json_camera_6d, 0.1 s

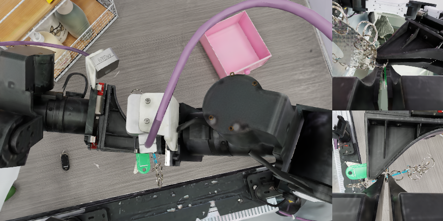R -22 44 409, -86 7 51, 3 -98 19, 8. L -39 55 404, 96 11 24, 26 -22 -94, 4. Camera 764, 0 -18 -98
{"right": {"position": [-0.022, 0.044, 0.409], "rotation": [-0.517, -0.178, -0.837, 0.034, -0.982, 0.188], "gripper": 0.008}, "left": {"position": [-0.039, 0.055, 0.404], "rotation": [0.050, -0.969, 0.240, 0.259, -0.220, -0.940], "gripper": 0.004}}

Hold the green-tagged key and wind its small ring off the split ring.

{"right": {"position": [-0.021, 0.045, 0.405], "rotation": [-0.651, -0.178, -0.738, 0.063, -0.981, 0.181], "gripper": 0.008}, "left": {"position": [-0.039, 0.055, 0.404], "rotation": [0.050, -0.969, 0.242, 0.260, -0.221, -0.940], "gripper": 0.000}}
